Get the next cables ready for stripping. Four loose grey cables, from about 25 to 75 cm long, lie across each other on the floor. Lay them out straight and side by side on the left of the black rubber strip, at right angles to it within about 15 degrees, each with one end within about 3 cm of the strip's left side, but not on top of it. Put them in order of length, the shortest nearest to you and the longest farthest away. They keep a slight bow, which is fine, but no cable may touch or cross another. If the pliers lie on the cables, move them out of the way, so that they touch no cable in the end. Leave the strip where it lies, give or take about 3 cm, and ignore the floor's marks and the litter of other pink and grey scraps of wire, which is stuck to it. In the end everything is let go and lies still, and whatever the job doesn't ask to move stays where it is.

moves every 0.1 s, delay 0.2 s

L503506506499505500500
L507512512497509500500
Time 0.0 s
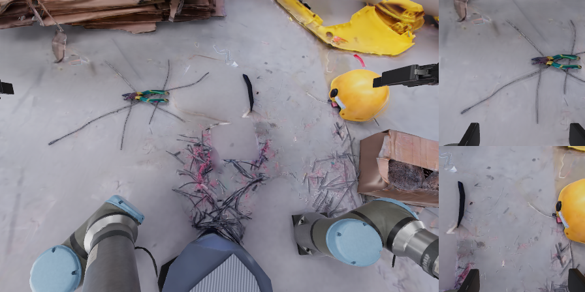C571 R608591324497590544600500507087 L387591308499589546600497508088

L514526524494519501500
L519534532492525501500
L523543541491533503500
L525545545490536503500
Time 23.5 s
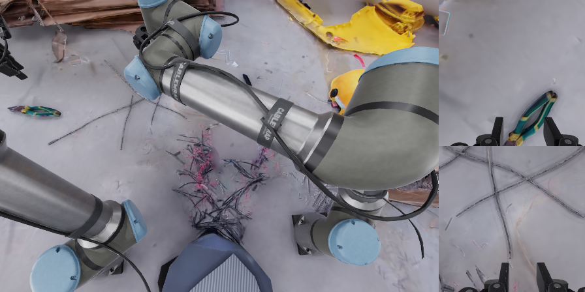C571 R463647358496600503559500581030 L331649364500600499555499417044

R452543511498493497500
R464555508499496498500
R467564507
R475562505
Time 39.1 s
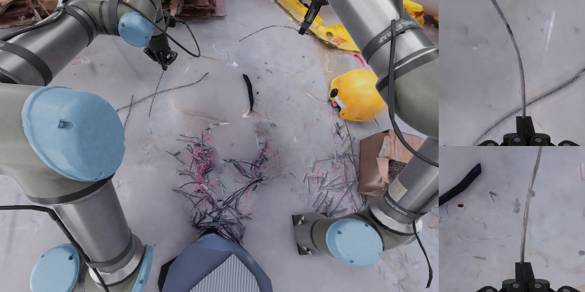C571 R586630412500600500543500590003 L452661390500600500597500478003

hold
hold
hold
L507502497500505500498
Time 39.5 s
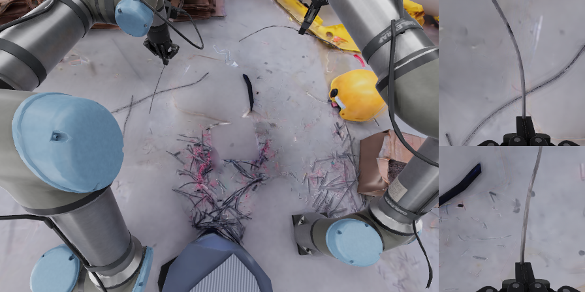C571 R586630412500600500543500590003 L454654389500600500597500478003

L514503493500510500498
L529506486500521500498
L539505481500527500498
L550506476500535500498
L553506475500537500498
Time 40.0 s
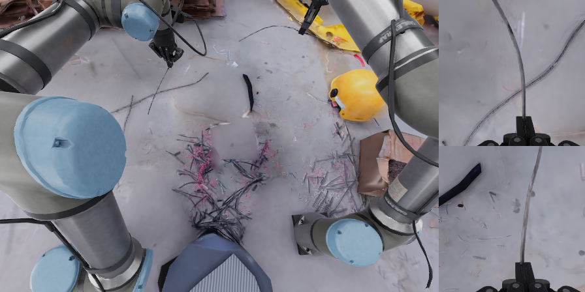C571 R586630412500600500543500590003 L460656386500600500593500462003

L555507474500540500498
L555507474500539500498
L555508473500539500498
L555508473500539500498
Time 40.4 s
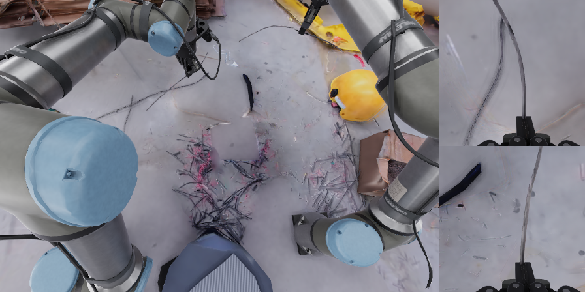C571 R586630412500600500543500590003 L479658377500600500566500425003

L548511476500538501498
L542515479500536501498
L531529485499524501498
L524540488499513500498
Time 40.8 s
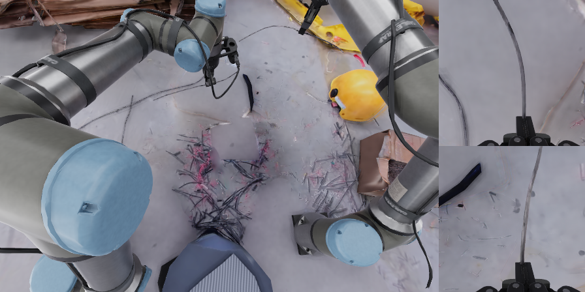C571 R586630412500600500543500590003 L498661369500600500523500403003

L513552494499503500498
L507556496
L505548499
L507537499
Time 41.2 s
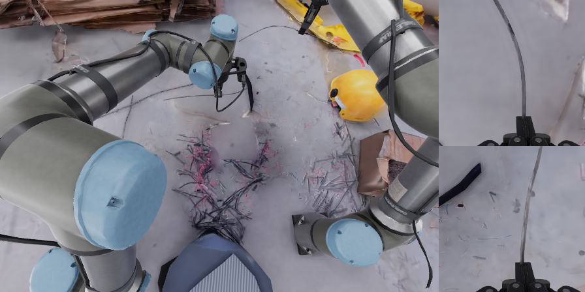C571 R586630412500600500543500590003 L506674365500600500507500400003

L508524499
L508521499
L506512499
L503507499
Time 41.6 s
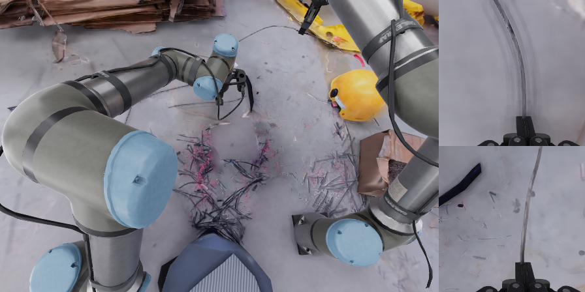C571 R586630412500600500543500590003 L508687365500600500507500400003

hold
hold
L500502499
L500502499
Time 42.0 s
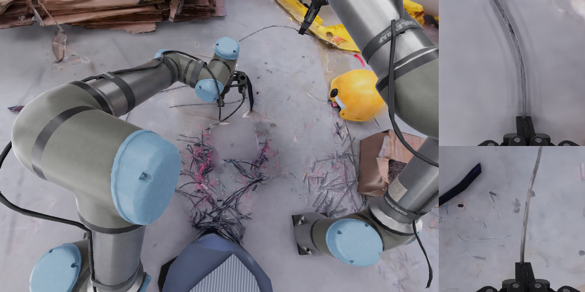C571 R586630412500600500543500590003 L509689365500600500507500400003

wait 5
L500500500500500500521
L500500500500500500521
L500500500500500500521
L500500500500500500510
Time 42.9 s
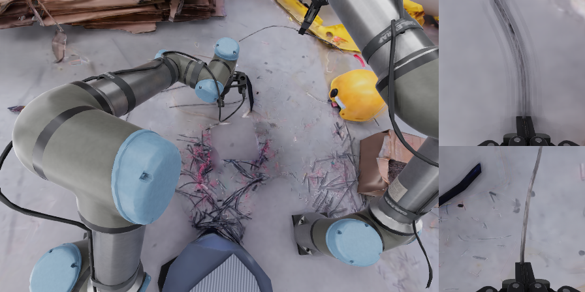C571 R586630412500600500543500590003 L509689365500600499507499400008

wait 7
L500491500
L500482500
L497463502
L495449504
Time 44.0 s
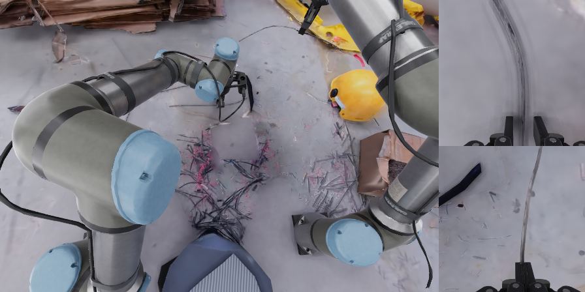C571 R586630412500600500543500590003 L509688365500600499507499400023

L480448508501498500500
L468455512501496500500
L448472518501493500500
L438484521500492500500
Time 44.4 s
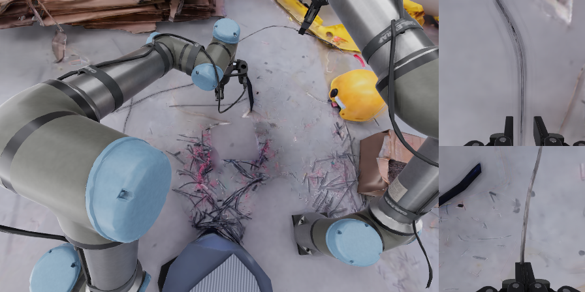C571 R586630412500600500543500590003 L505673366500600499508499400023

L429494523500491500500
L428495524500491500500
L429496523501491500500
L430496523501491500500
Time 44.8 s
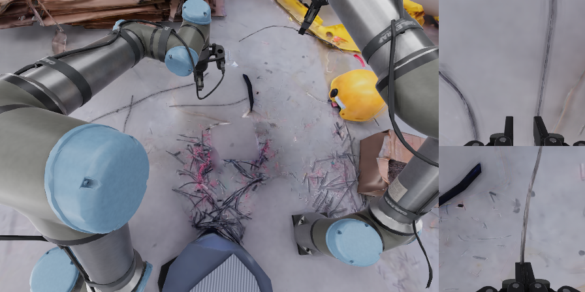C571 R586630412500600500543500590003 L483669373499600499518499402023

L442501519501492500500
L452505516500493500500
L470519510500496500500
L480532506
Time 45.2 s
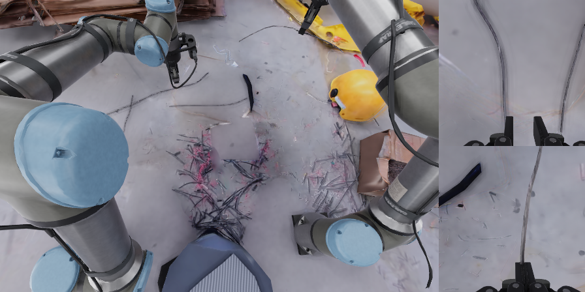C571 R586630412500600500543500590003 L460669381500600499528500404023

L492540502
L496540501
L499532500
L499524500
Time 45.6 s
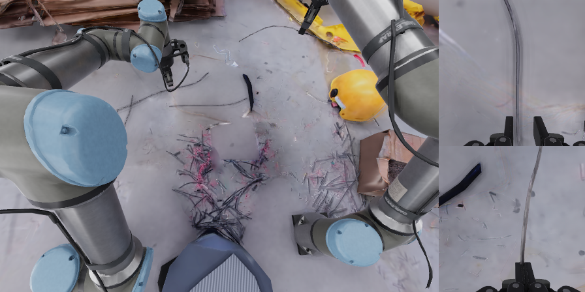C571 R586630412500600500543500590003 L454679383500600499531499405023

L499511500
L499505500
hold
hold
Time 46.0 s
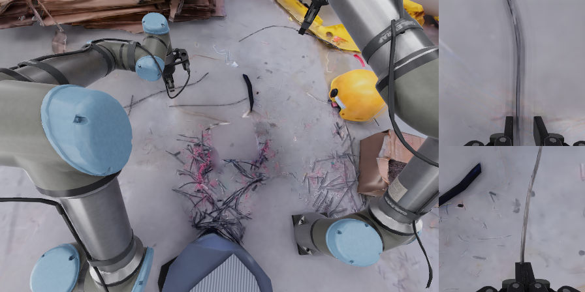C571 R586630412500600500543500590003 L454687383500600499531499405023

L499500501
L499501501
L498502502
L498502502501500499500
L499502502
L500501501
L500500501
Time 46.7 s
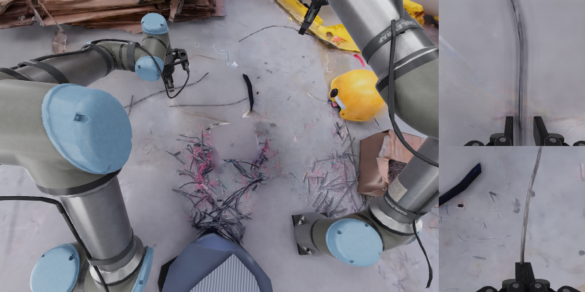C571 R586630412500600500543500590003 L453688383500600500531500405023

L500501501
L500502501
L500502500
L500502500
L500502500
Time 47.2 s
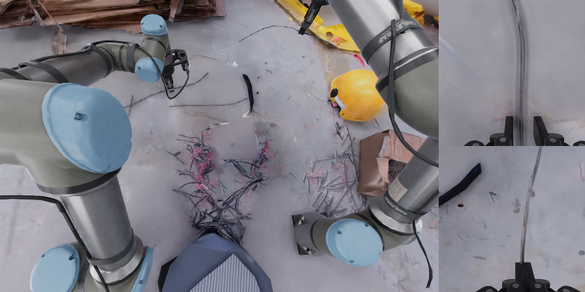C571 R586630412500600500543500590003 L453689383500600500531500405023

L500503500
L500503500
L500502500
L500502500
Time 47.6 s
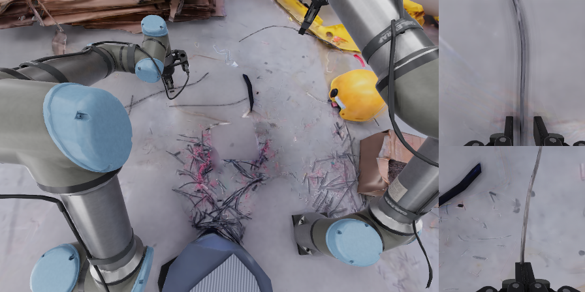C571 R586630412500600500543500590003 L453689383500600500531500405023

hold
L500502500
L500502500
L500502500
L500502500
L500502500
L500500500
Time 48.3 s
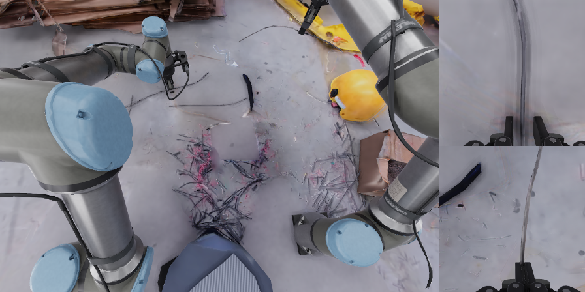C571 R586630412500600500543500590003 L453690384500600500531500405023

hold
L500499499
L500498500
L500497500
L500496501
L500497501
L500497501501500500477
L500498500501500500477
L500498500500500500477
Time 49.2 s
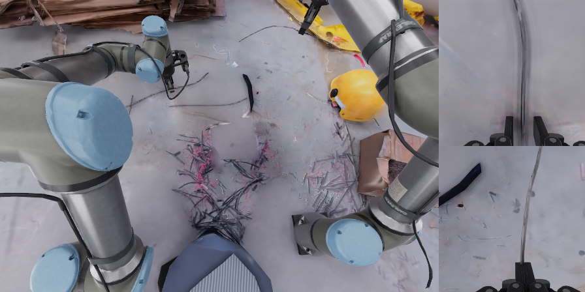C571 R586630412500600500543500590003 L453690384500600500531500405023

L500498501500500500492
hold
hold
hold
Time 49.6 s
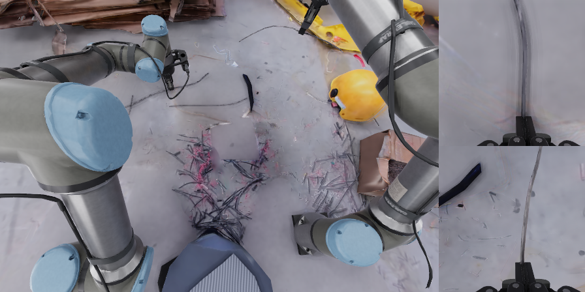C571 R586630412500600500543500590003 L453690384501600500531500405003

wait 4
L500490499
L500480500
L498458499
L496443501
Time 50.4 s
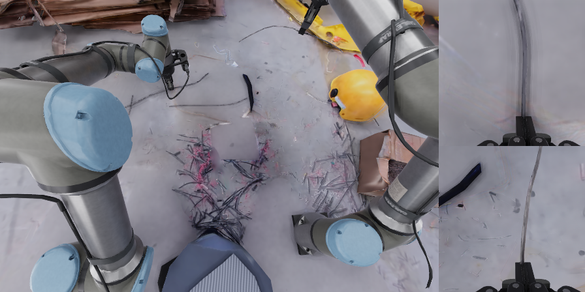C571 R586630412500600500543500590003 L453688384500600500531500405003

L489433499
L484433499
L481434497
L481433498
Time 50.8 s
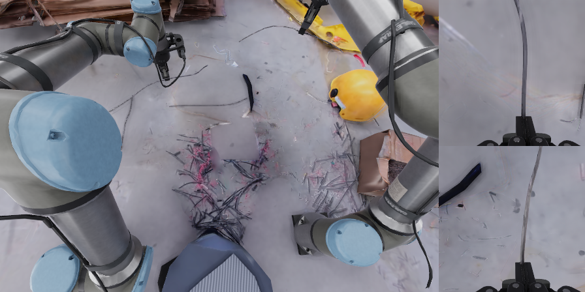C571 R586630412500600500543500590003 L451669383500600500531500405003

L481433497
L481433497
L481434497
L481434497
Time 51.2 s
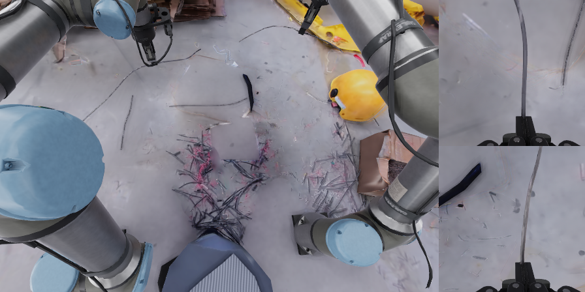C571 R586630412500600500543500590003 L444646382500600500531500405003

L481434497
L482433497
L488457499
L495480500
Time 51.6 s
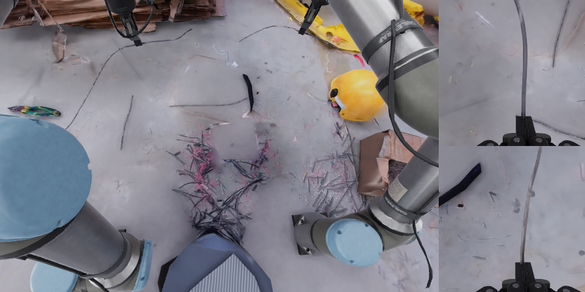C571 R586630412500600500543500590003 L437622381500600500531500405003

hold
hold
hold
L497491500500501503497
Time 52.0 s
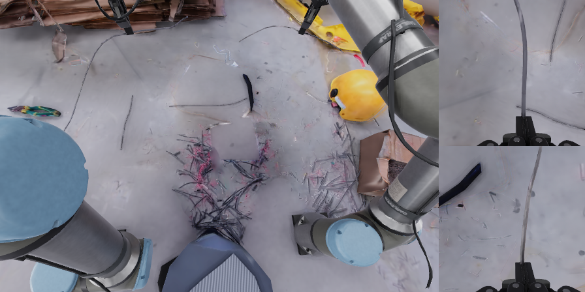C571 R586630412500600500543500590003 L435615381500600500531500405003

L494482500499502507497
L488466501498503514497
L486458502498504519497
L482449503498505522497
L482448503497505523497
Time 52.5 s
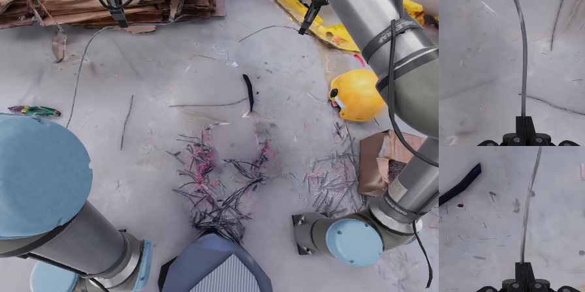C571 R586630412500600500543500590003 L432606381490599499528502404003

L480453509497505522497
L481460514497505522497
L482473519499508514497
L484481522499511507497
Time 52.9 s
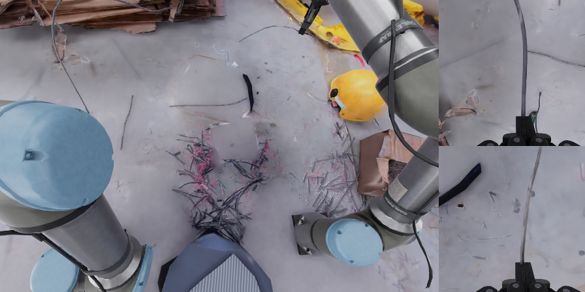C571 R586630412500600500543500590003 L425588382462593498521506402003

L485490524500512501497
L484493527500512501497
L486498525500510501497
L488499523500509501497
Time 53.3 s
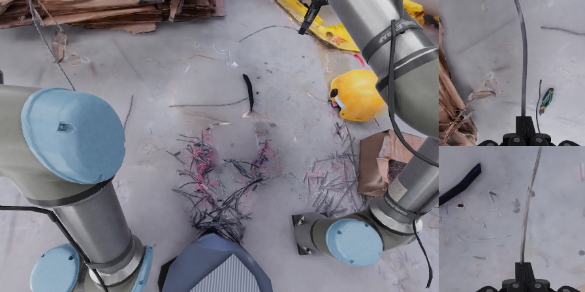C571 R586630412500600500543500590003 L419581390454589503508507401003

L494500513500504501497
L497501506
hold
hold
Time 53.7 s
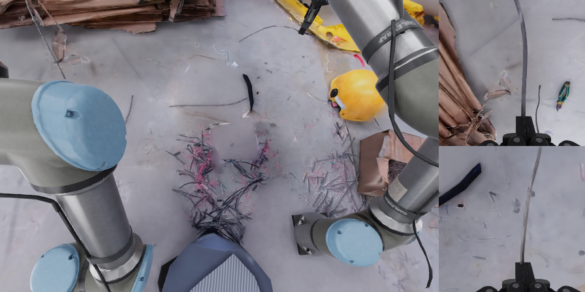C571 R586630412500600500543500590003 L415580397453588507498507400003

hold
hold
hold
hold
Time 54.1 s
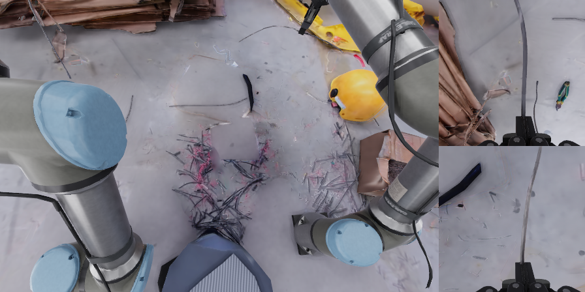C571 R586630412500600500543500590003 L415580397453588507499507400003

hold
hold
hold
hold
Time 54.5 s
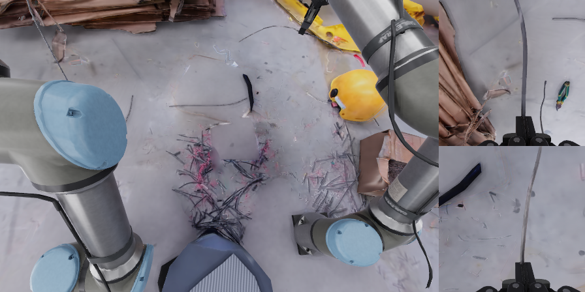C571 R586630412500600500543500590003 L415580397453588507499507400003

hold
hold
hold
hold
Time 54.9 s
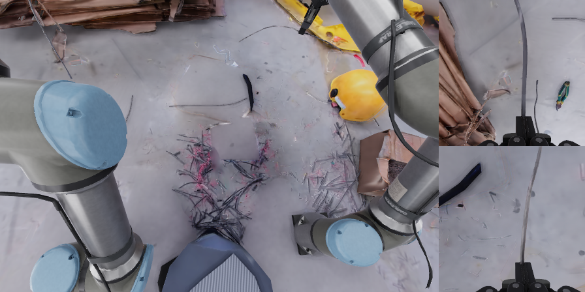C571 R586630412500600500543500590003 L415580397453588507499507400003

hold
hold
hold
hold
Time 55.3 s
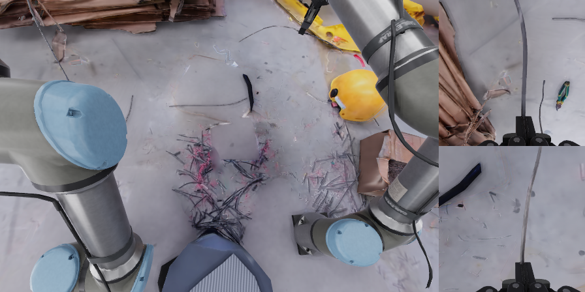C571 R586630412500600500543500590003 L415580397453588507499507400003

hold
hold
hold
hold
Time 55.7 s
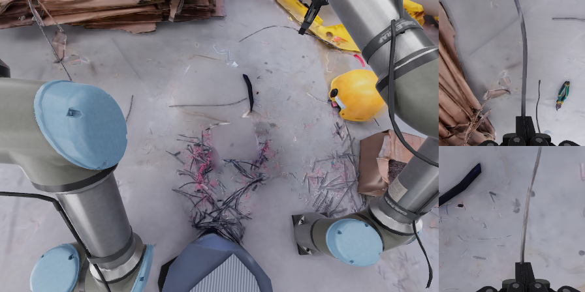C571 R586630412500600500543500590003 L415580397453588507499507400003

hold
hold
hold
hold
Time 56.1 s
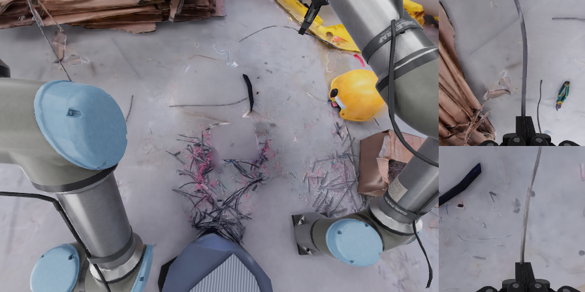C571 R586630412500600500543500590003 L415580397453588507499507400003

hold
L502501500500503500497
L504503501500506500497
L506503501500508500497
L506501500500508499497
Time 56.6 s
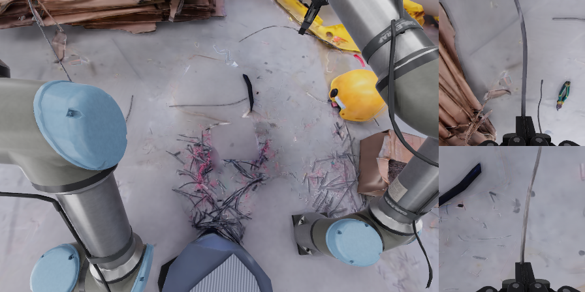C571 R586630412500600500543500590003 L416581397453588508497507400003

L506502500500507499497
L506503500500507499497
L512511500500504499497
L519519500499503498497
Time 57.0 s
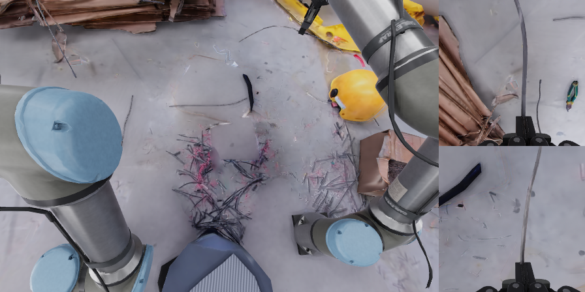C571 R586630412500600500543500590003 L418583398455588511487506401003

L524528500499501497497
L524530500499501496497
L526539500498500495497
L529544500498500494497
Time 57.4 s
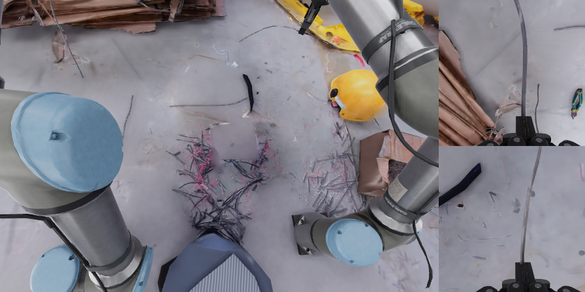C571 R586630412500600500543500590003 L424591398457590512484505401003

L532552501497501494497
L532557501497501494497
L532557502497501494497
L532558501497500493497
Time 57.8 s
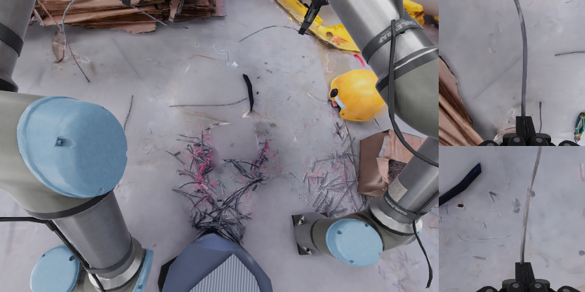C571 R586630412500600500543500590003 L435607398464593510484504401003

L533558502496501493497
L533558501496501493497
L532557501497501494497
L532557501498500493497
